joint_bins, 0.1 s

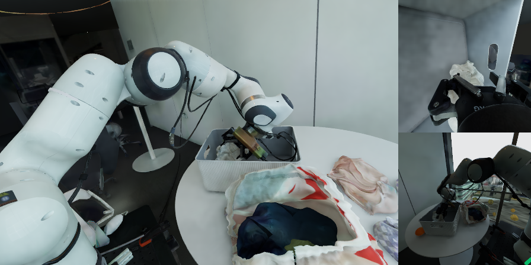R joints 20 52 -14 -79 53 98 -47, 594 280 95, -42 60 -68, -36 58 73, 87. Camera 188 -392 556, 36 85 -40, 87 -46 -20

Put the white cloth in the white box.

127 130 129 130 129 127 127 255
